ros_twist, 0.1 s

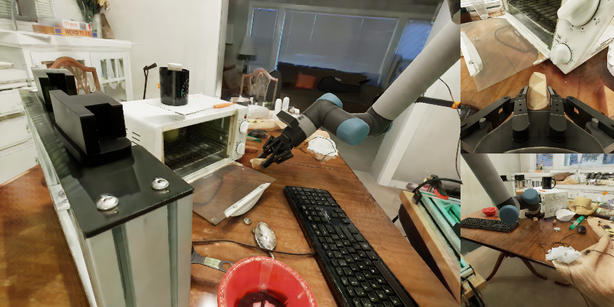R 583 -125 37, 56 43 -71, 61 -80 -1, 32. Camera 481 553 378, 28 -85 -44, -93 -36 11

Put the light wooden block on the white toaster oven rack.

twist: {linear: {x: 0.000, y: 0.000, z: 0.000}, angular: {x: 0.00, y: 0.00, z: 0.00}}
gripper: {position: 0.000}
